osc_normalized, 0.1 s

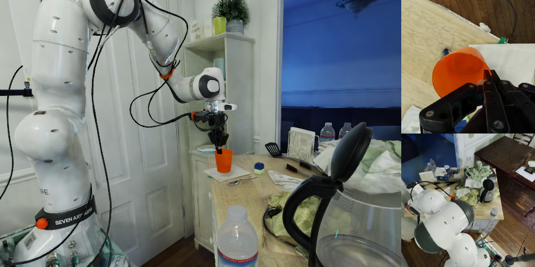R 556 -54 120, -4 -10 -99, 30 95 -10, 4. Camera -124 -618 384, 70 69 -20, 70 -72 -4

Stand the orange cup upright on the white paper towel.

[0.072, 0.049, 0.001, 0.000, 0.000, 0.000, 1.00]
